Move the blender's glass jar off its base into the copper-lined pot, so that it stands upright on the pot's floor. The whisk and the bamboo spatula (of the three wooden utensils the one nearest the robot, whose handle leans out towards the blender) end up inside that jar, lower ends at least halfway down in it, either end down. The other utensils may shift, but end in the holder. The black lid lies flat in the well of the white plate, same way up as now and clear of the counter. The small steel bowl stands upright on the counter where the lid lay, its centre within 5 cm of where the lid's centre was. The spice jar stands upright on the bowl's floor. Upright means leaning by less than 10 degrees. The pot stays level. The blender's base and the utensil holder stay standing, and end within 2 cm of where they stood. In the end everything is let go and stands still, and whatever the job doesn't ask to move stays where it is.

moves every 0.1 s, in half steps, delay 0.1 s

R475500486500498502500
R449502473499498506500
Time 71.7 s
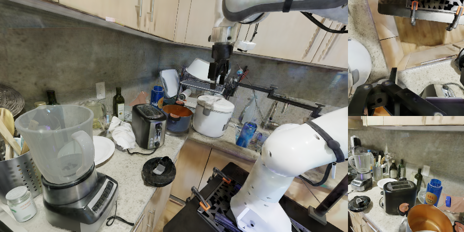C525 R553535400518598502439513422088e622482312

R403502448499496512492
R366504431498496516492
R345504417498494518488
R337502416498494518495
R335500417498496518490
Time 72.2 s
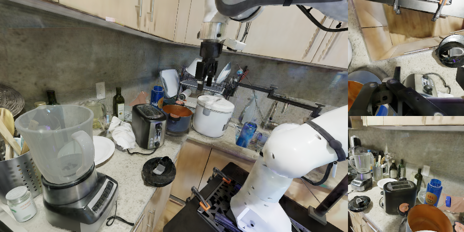C525 R537536391511599503442508419079e622481314

R332496419498496518495
R330496418495496519490
R329496418495496519495
R329496418493496519490
R327496417494496517495
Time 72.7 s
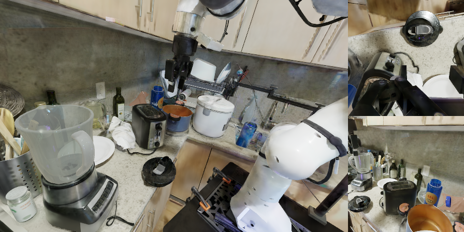C525 R504537373496600503447501415063e614478319

R325494415494494517490
R323494414494494517495
R322496412491494519491
R322496412491496519495
R325508415492496515493
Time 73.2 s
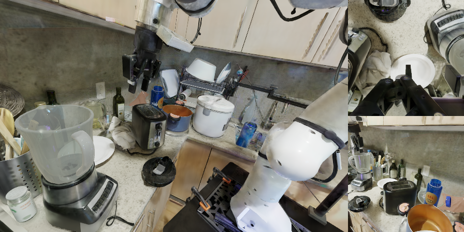C525 R474538356484599502452494412050e601475326

R329518418493498513500
R357524437494500507500
R384528453
R423516477
R452502493
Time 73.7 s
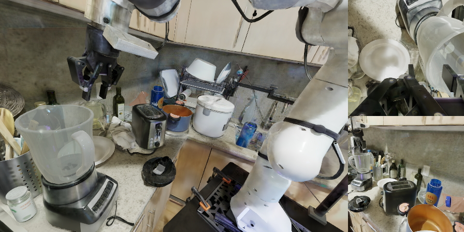C525 R450543342478597498455488411045e585475334

R473492500
R483486502
R490490500
R497496497
hold
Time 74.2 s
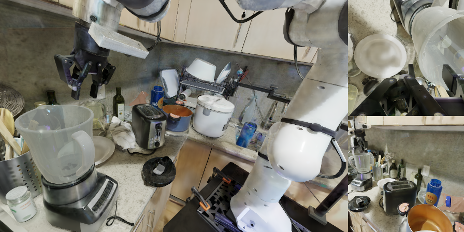C525 R445543342477597498454487412045e580476337

R504504499
R506504501
R504502501
hold
hold
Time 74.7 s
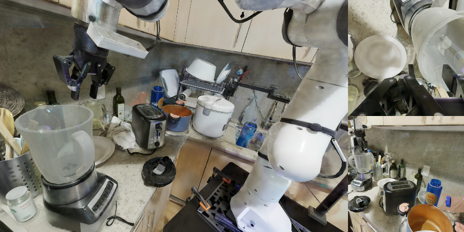C525 R445543341477597498454488412045e580476337

hold
R506522501
R512544501
R510564500
R506574499
R498574500
R494570499
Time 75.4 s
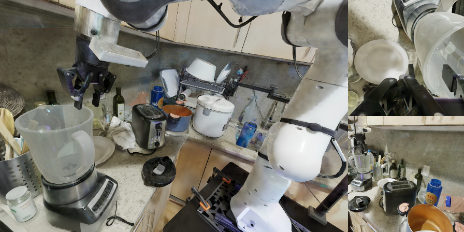C525 R446551341479598498453488412045e579476337

R494548501
R496530499
R500514500
R500506500
R502506500
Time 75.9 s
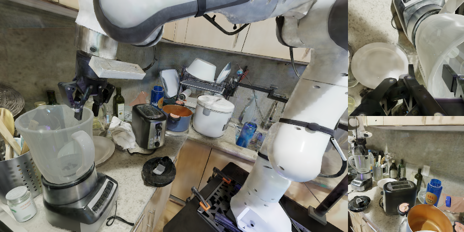C525 R445557341480598497454488412045e577477338

R502506500
R504506501503500503460
R506502501501500502460
R508498502501500502460
R506496501502500500468
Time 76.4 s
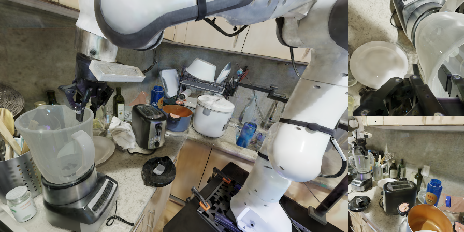C525 R444559341478598498454488412028e577477338

R506496501500500500477
R504496501500500500486
R500498500500500500493
R500498500500500500493
R500498500500500500493
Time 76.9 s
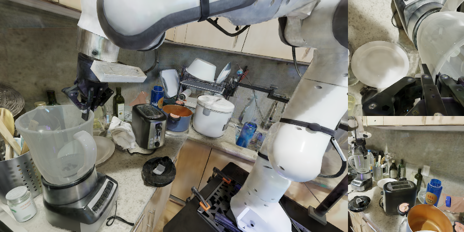C525 R445558341478597499454488412007e579476338

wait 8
R500472500
R500448500
R500408500
R498368500
R513342532
R529326567
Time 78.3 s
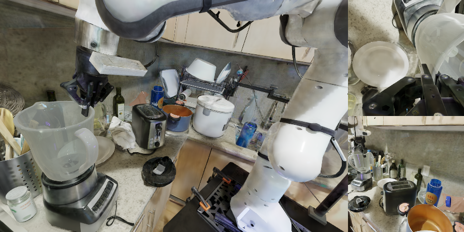C525 R446553341479598499454489412007e580476337

R554358616499502504493
R564396643496500507493
R570430655496500509493
R572452655496498509493
R575462650496498509493
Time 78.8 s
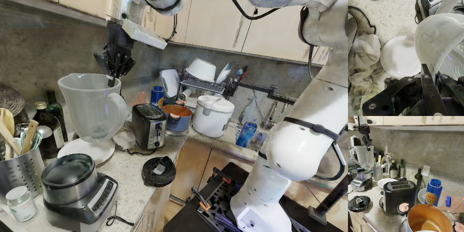C525 R458538364481598501451491413007e587475335

R576462646496498509493
R576458644496498509493
R575456643497498512493
R573454643497496512493
R571456642497496512493
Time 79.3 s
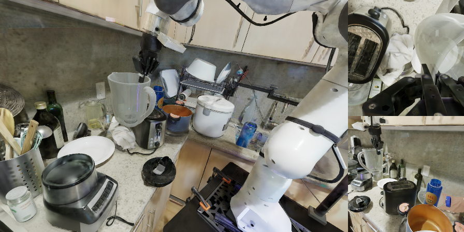C525 R473538392482598501449491414007e592474336

R570456644498496510493
R568458644498498510493
R563458647498498510493
R558460652498498510493
R552460659498496510493
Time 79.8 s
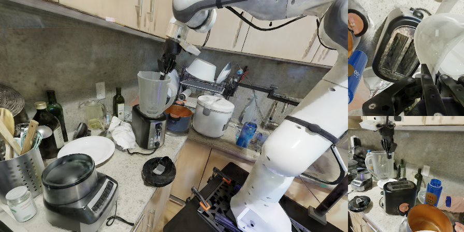C525 R492538420482598501448491415007e594474339

R549460664498496510493
R548460668498496510493
R548462670498496510493
R547462672498496510493
R547464674498496508493
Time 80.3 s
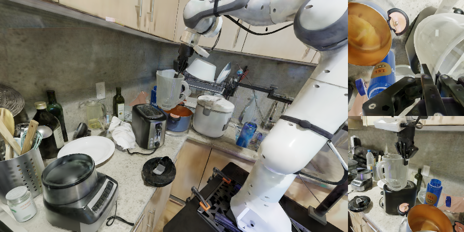C525 R511539452481598501446491416007e590476351

R546464676498496508493
R548464678498496508493
R548468678500496508493
R549470681500496508493
R536506659501496506493
